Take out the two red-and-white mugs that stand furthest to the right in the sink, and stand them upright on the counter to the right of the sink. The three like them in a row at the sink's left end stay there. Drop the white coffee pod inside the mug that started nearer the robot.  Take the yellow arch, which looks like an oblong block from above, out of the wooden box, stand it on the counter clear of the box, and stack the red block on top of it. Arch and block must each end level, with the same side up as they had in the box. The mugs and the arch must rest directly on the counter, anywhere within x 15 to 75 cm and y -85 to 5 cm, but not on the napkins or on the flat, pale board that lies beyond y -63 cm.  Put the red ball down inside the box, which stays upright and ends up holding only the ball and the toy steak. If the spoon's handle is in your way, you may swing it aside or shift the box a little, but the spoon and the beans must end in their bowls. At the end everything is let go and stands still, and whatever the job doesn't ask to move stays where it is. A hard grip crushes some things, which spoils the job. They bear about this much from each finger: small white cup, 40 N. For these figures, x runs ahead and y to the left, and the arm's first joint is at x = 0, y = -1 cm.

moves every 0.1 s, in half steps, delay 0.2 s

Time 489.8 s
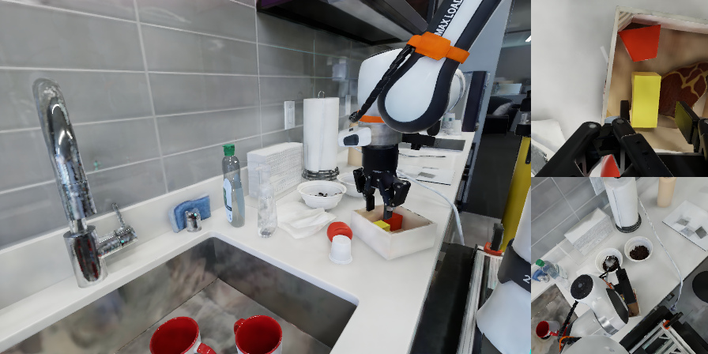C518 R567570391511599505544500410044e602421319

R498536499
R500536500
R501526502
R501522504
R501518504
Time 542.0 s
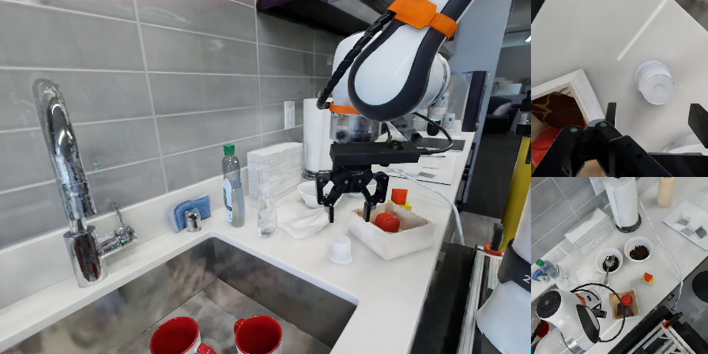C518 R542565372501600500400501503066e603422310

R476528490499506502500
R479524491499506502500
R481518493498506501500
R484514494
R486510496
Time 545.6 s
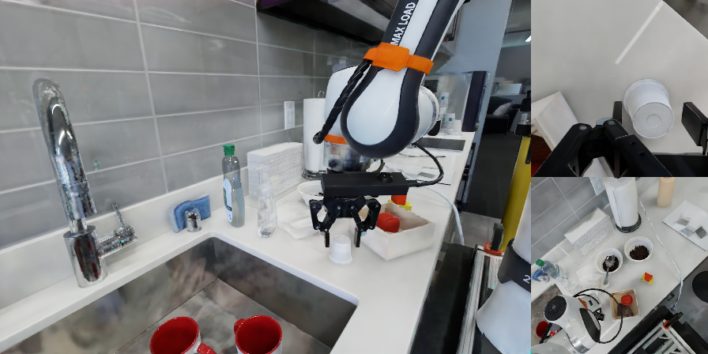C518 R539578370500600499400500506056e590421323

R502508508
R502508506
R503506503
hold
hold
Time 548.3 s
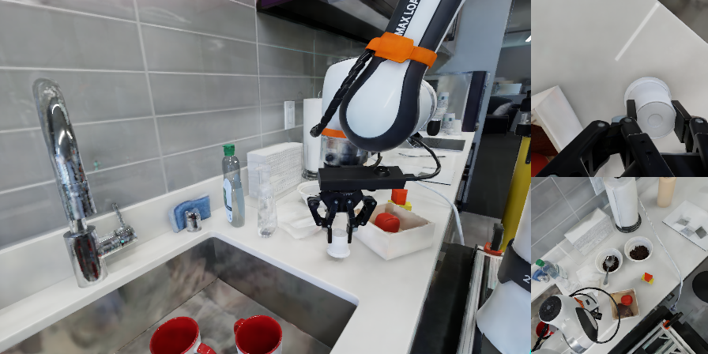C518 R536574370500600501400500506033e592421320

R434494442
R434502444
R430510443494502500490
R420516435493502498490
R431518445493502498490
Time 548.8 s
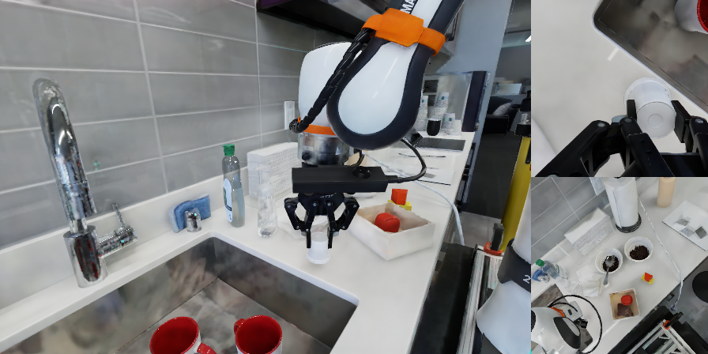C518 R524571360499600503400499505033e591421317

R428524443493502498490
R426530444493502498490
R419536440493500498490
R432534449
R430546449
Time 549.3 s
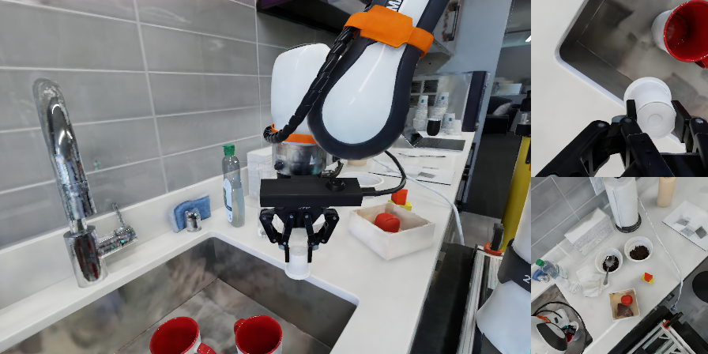C518 R512572351500600502400500506033e584422320

R430556451
R430562449
R437560451
R447560461
R461558472
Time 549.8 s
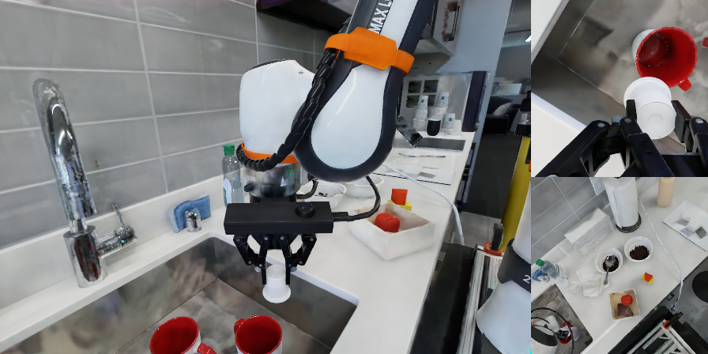C518 R502578343501600502400501505033e574425326

R470556483
R478552488
R480546489
R482540488
R482534488
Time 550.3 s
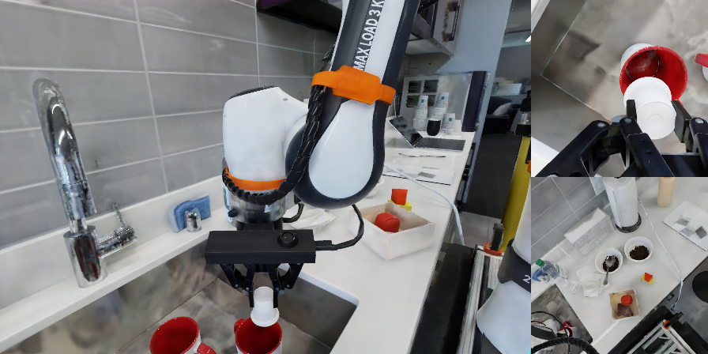C518 R497586340501600500400501505033e564429332

R485532490
R485532490
R487530491
R490524493
R490520493
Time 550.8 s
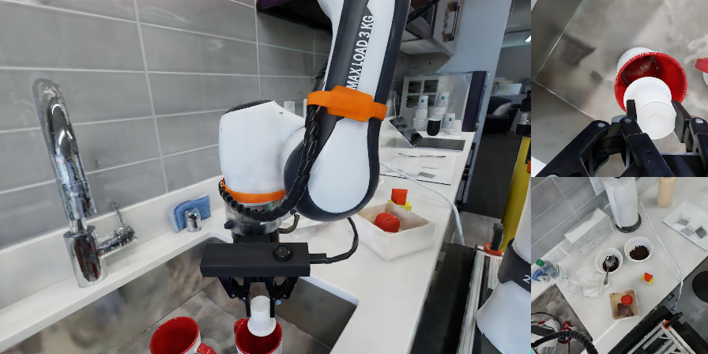C518 R495590339501600500400501506033e560431334

R492516494
R492512494
R495512495
R495512495
R495512495
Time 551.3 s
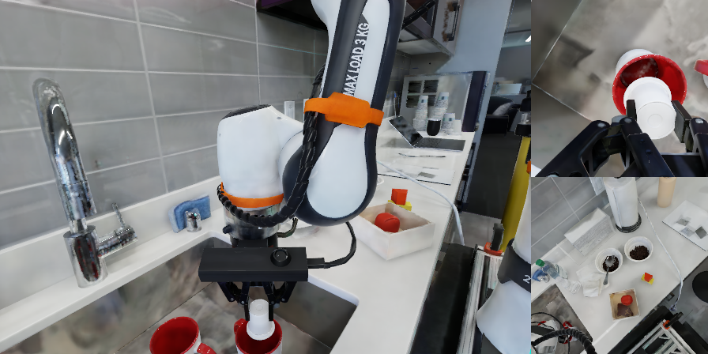C518 R495591338501600500400501506033e558432335

R496510495
R498506499
hold
hold
hold
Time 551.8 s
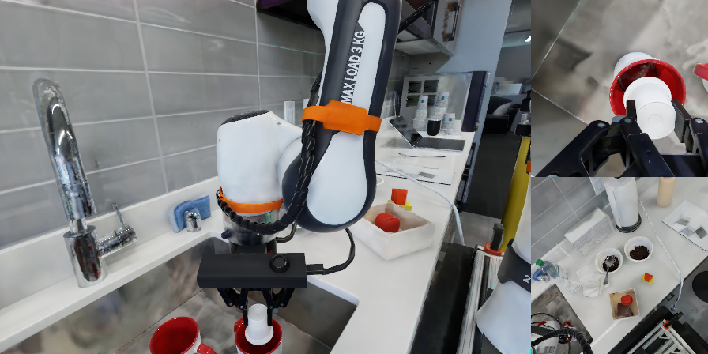C518 R494593337501600499400501505033e556433335

hold
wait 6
R502496499500500500516
R502496499500500500516
R502496499500500500516
R502496499500500500508
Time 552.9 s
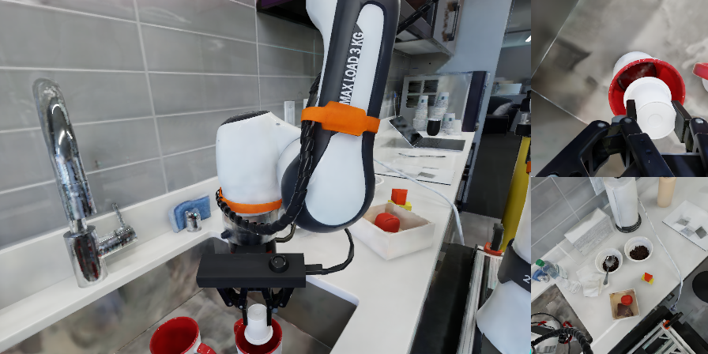C518 R494593338500600499400500506036e556433335

hold
hold
hold
hold
R504500499
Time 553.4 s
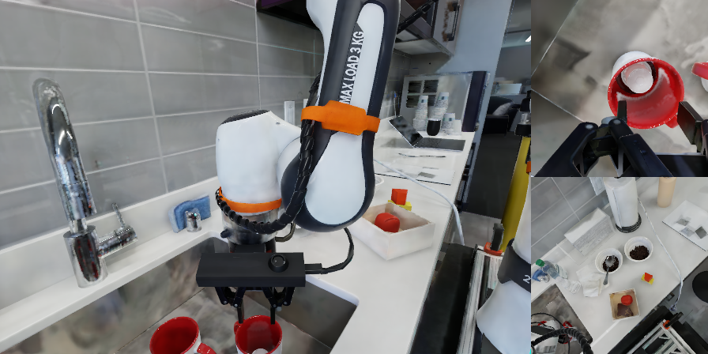C518 R494593338500600499400500506048e556433335

R504500499
R504500499
R504500501
R523500500
R541500497
R555516495
R555530495
R543532498
R525540499
R507544496
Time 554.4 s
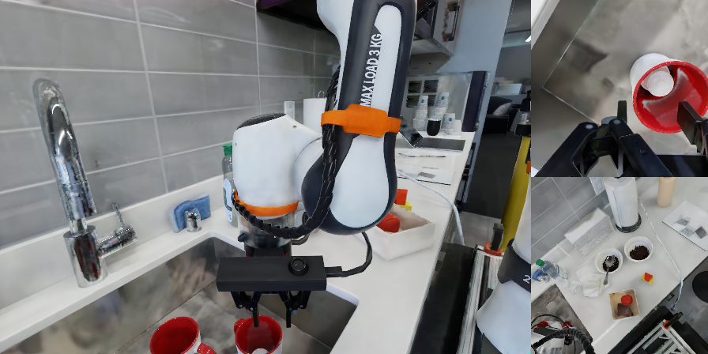C518 R502595337502600499400502505048e557433335

R495548495
R490548494
R489544497
R485542500
R482540503
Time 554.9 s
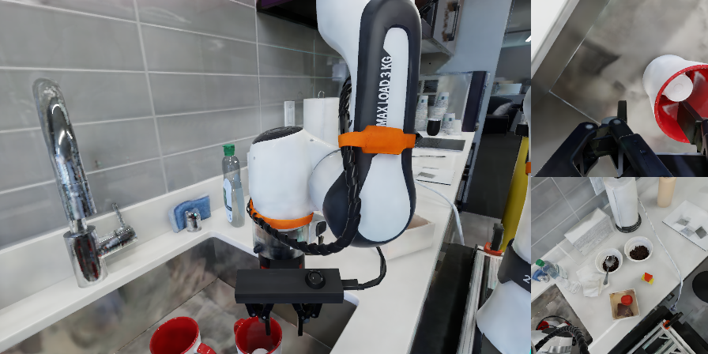C518 R506599337501600499400501505048e554435335

R482538503
R482540503
R482534503
R482530503
R482524503
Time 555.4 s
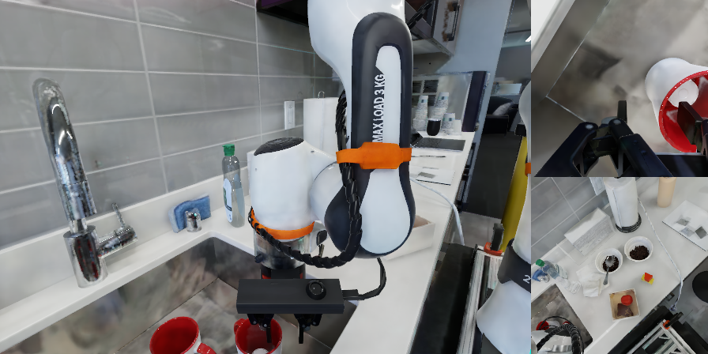C518 R506603336501600499400501506048e550437335

R483520505
R485518504
R485518504
R488516503
R492514500
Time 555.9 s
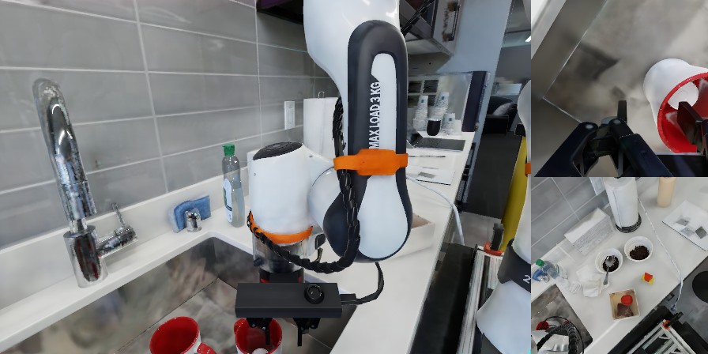C518 R505604337501600499400501506048e548439335

R494508502
hold
hold
R502496499
R502494499
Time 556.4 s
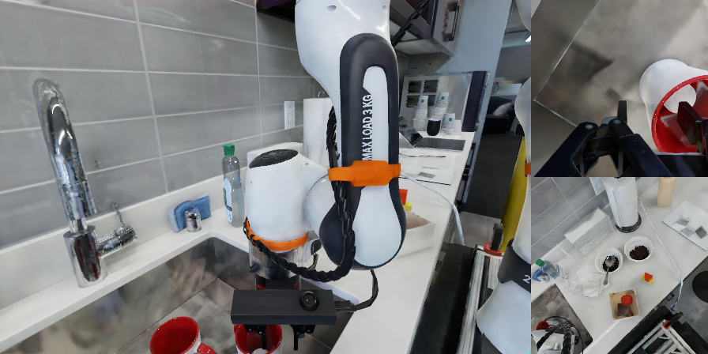C518 R503607337501600499400501506048e545441335

R504494499
R504494499
R504494499
R504494499
R504494499
R504494499
R504494499500500500460
R504496499500500500460
R504496499500500500460
R502498499500500500463
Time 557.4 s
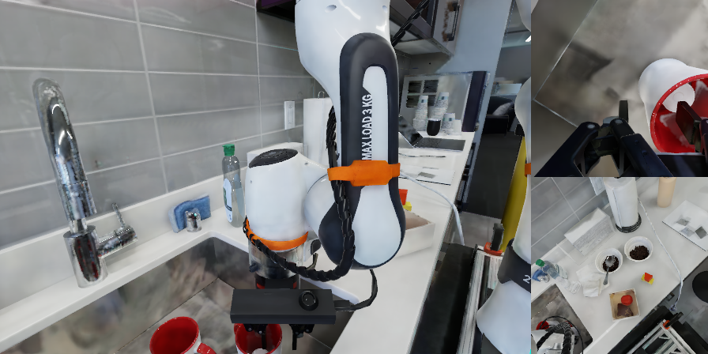C518 R503607337500600499400500506041e545441335

R502500499500500500472
R500500500500500500480
R500502500500500500489
R502502499500500500491
R500502500500500500491
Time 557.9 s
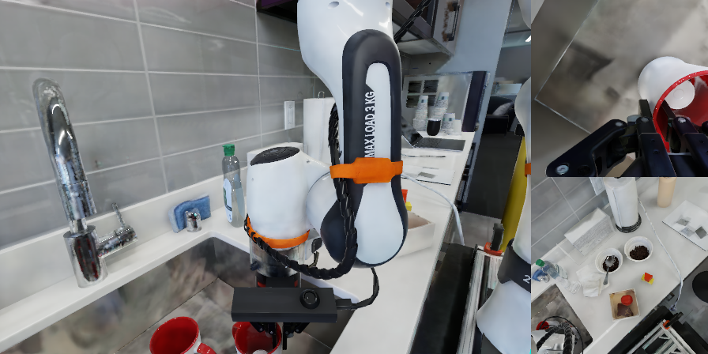C518 R504606337500600499400500506010e546440335

R500502500500500500491
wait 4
R500480500
R500456500
R500422500
R501388504
R504352513502492499491
R508326523504484501491
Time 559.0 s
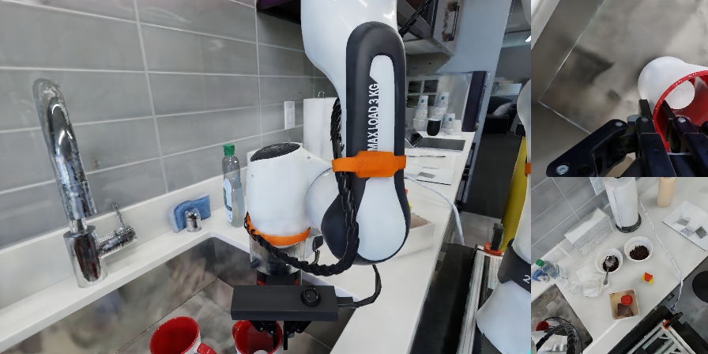C518 R504603335500600498400500506010e550438334

R513360525506486500491
R526358532506482500491
R537358535506482498491
R548350547504478499491
R552340560504478501491
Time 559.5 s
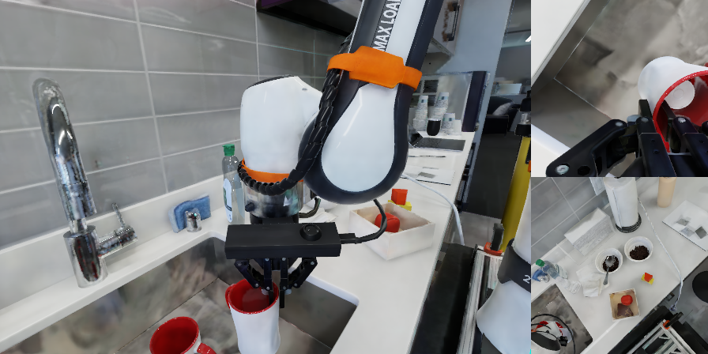C518 R503581337500600498400500501010e573425326

R568352579503476503491
R582366593503476503491
R584404593501480504491
R580434586499482504491
R574456579499482502491
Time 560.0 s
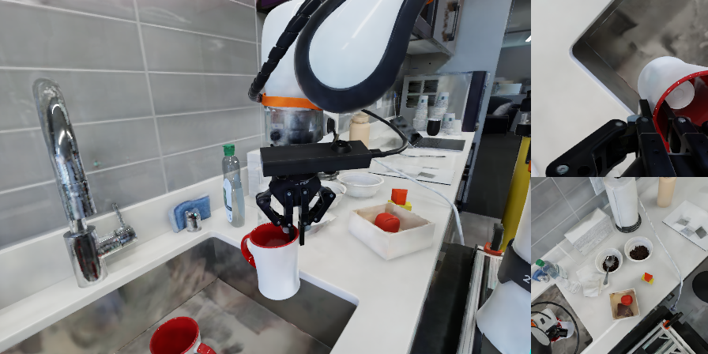C518 R514558349502600500401502489010e597422311

R554470558500484500491
R550480561500486500491
R549488565500484500491
R556492576500484500491
R546492566500486500491
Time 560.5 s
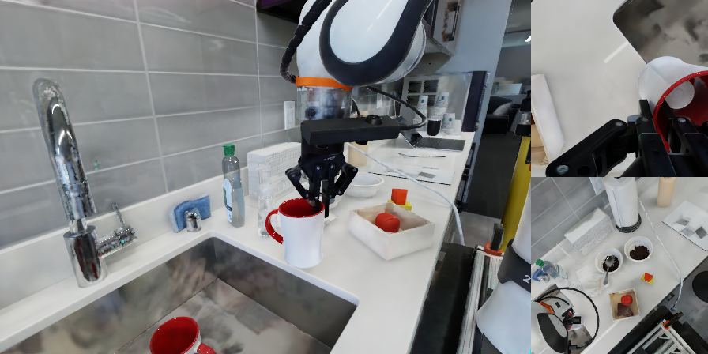C518 R526554361501600499402501482009e607423306

R543498565502488501491
R538504560502486501491
R534510561503486503491
R529512560503488503491
R518508549502490501491
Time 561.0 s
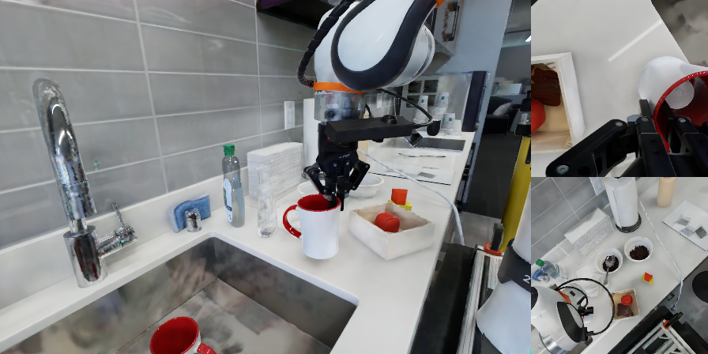C518 R536556371502600498403501476009e607423306

R509512539502492501491
R501514533502492501491
R498516530502494501491
R500516529502494501491
R500514529502494501491
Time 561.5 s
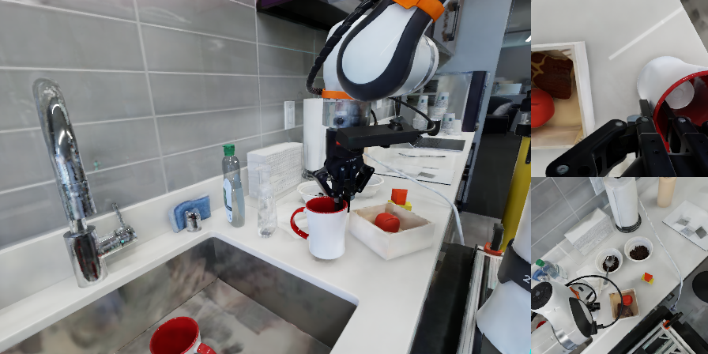C518 R540559375501600498404501473009e605422309

R497512528502494501491
R497512526
R497510526
R496506524
R500504521
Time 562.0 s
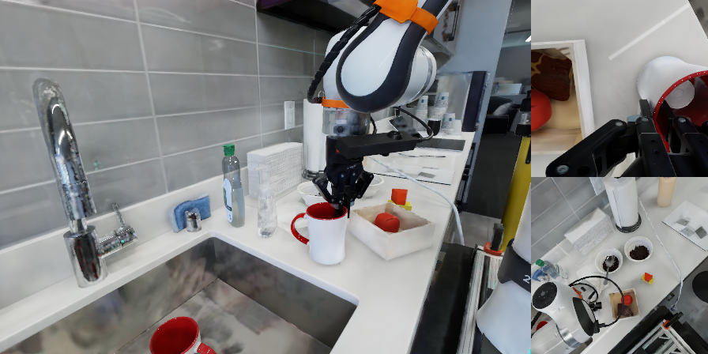C518 R540563376501600498404501472010e602422312

R500504521
R501504518
R501504518
R501504518
R500502515
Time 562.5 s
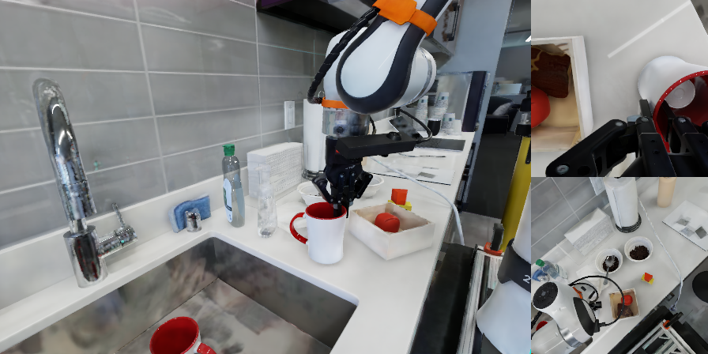C518 R540563376501600499404500472010e602422313

R498502509
R497502505
hold
hold
R501502496
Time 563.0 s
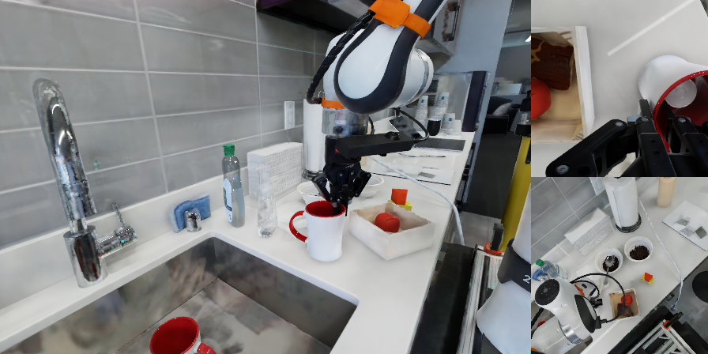C518 R540563379500600500404500471010e600421314

R500502494
R502502493
R502502493
R502502493
R502502493
R502502493
R502502493500502500526
R502502493500502500526
R502502493500502500525
R499496498501502502517
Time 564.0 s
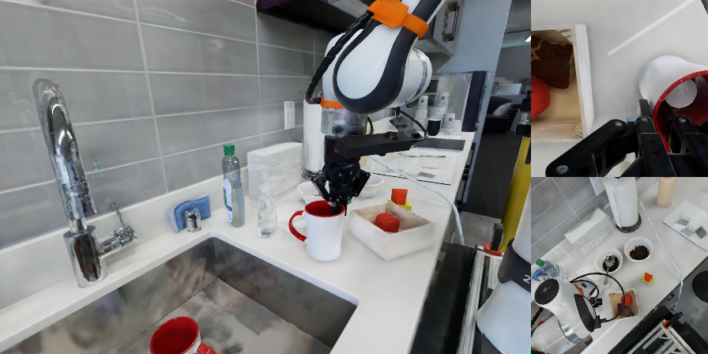C518 R540563379501600499405501470014e600421314

R496492501502502501509
R497490503
R497490503
R497490503
R499492502
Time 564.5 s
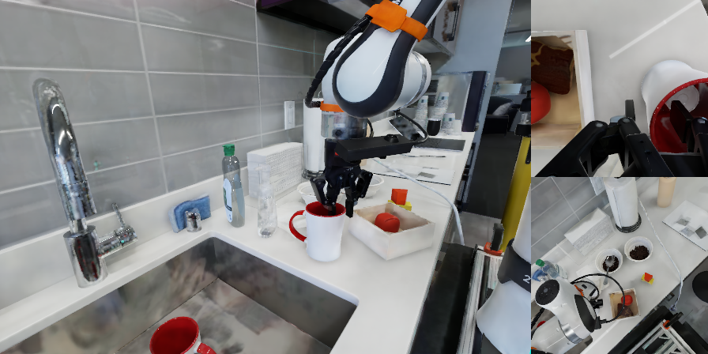C518 R540565378502600499404501470035e599421315

R500494500
hold
hold
R503502497
R503474497
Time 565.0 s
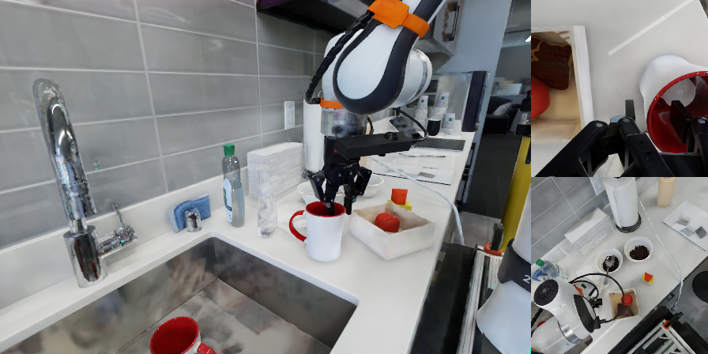C518 R539563379501600500404501471035e600421314

R501446498
R487438491498498499500
R468436484
R442456473493496498500
R420478460491494496500
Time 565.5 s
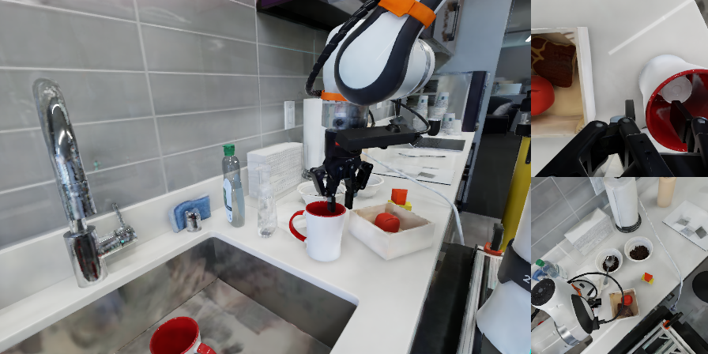C518 R539558378501600500404501471035e603422310

R403496450489494497500
R418504459487494497500
R416514459486494496500
R412518460484496494500
R401522457484496494500
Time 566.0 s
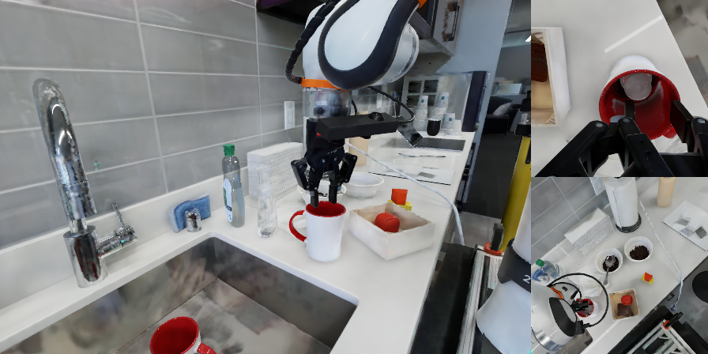C518 R528554373501600501406501467035e603422309

R412520460484496494500
R410524459484496494500
R407528457484494494500
R400530453484494494500
R414528460484496494500
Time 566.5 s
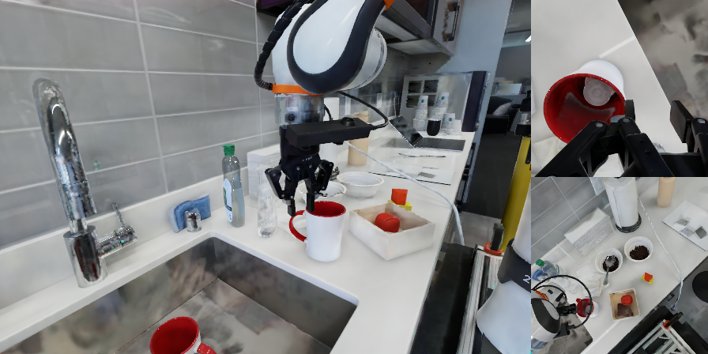C518 R516556367503600498407502464035e594421316

R411532458484496494500
R409536457484496494500
R402540453484496494500
R415536457486496494500
R413542456486496494500
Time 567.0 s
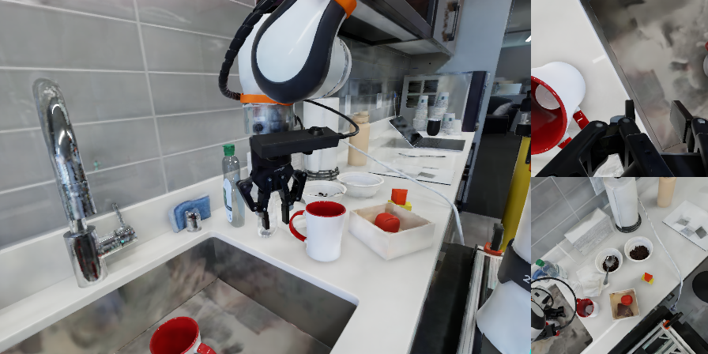C518 R502560361504600495408502460035e584422323

R411546458485496492500
R407552456485494492500
R421546462486496494500
R421554464487496491500
R422560466487494491500
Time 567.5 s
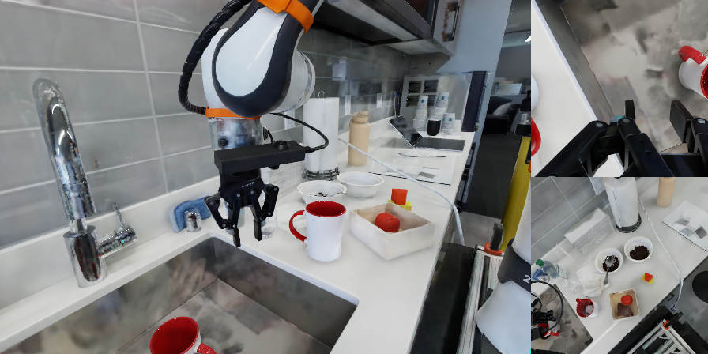C518 R489565355505599490410501457035e572425329

R414568462487494491500
R429560468490494493500
R433572469489494491500
R436580470489494491500
R436586472490494493500
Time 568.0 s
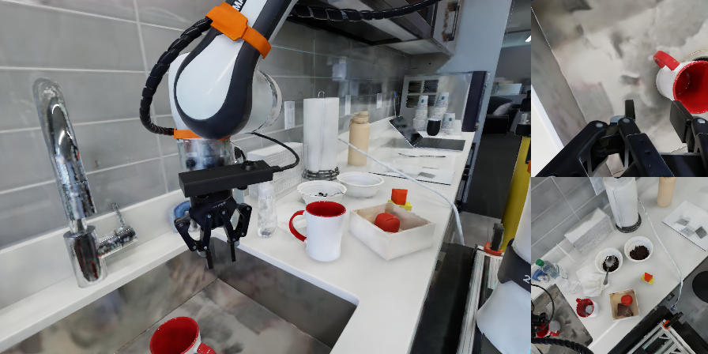C518 R477572349507599486411500454035e560431335

R443580474492494492500
R453578480492496494500
R463574486492496494500
R470568490495496495500
R475562492495496495500
